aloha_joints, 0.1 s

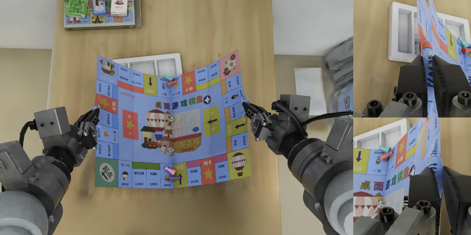R joints -67 42 18 128 98 -36 46, 452 -167 194, 64 33 -69, 2 -91 -42, 9. L joints 67 -59 -14 -133 -85 38 -60, 441 143 188, 71 -23 -67, 9 -91 41, 9. Camera 290 3 850, 20 -4 -98, -1 -100 4
[1.169, -1.037, -0.239, -2.314, -1.490, 0.657, -1.045, 0.09, -1.162, 0.740, 0.309, 2.238, 1.705, -0.637, 0.797, 0.09]

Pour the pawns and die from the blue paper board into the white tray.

[1.160, -1.017, -0.223, -2.317, -1.500, 0.636, -1.046, 0.00, -1.154, 0.719, 0.290, 2.243, 1.714, -0.613, 0.794, 0.00]
